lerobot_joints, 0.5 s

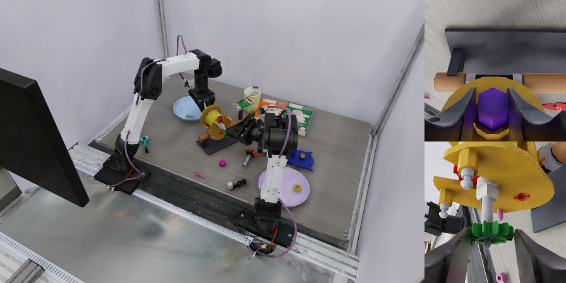R joints 19 97 32 51 -53 50, 283 -39 137, 27 95 -14, 44 -25 -86, 40. L joints -22 122 113 -82 0 -83, 360 119 131, 0 0 -100, 87 -49 -1, 24. Camera -623 -412 1006, 65 33 -69, 45 -89 0
{"right_j1.pos": 19.5, "right_j2.pos": 97.2, "right_j3.pos": 32.5, "right_j4.pos": 51.3, "right_j5.pos": -53.1, "right_j6.pos": 49.7, "right_grip.pos": 46, "left_j1.pos": -22.4, "left_j2.pos": 121.8, "left_j3.pos": 113.3, "left_j4.pos": -81.8, "left_j5.pos": -0.5, "left_j6.pos": -83.1, "left_grip.pos": 28}

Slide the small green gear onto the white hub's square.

{"right_j1.pos": 20.3, "right_j2.pos": 97.6, "right_j3.pos": 34.0, "right_j4.pos": 50.6, "right_j5.pos": -52.9, "right_j6.pos": 49.8, "right_grip.pos": 0, "left_j1.pos": -22.4, "left_j2.pos": 121.8, "left_j3.pos": 113.3, "left_j4.pos": -81.8, "left_j5.pos": -0.5, "left_j6.pos": -83.1, "left_grip.pos": 0}
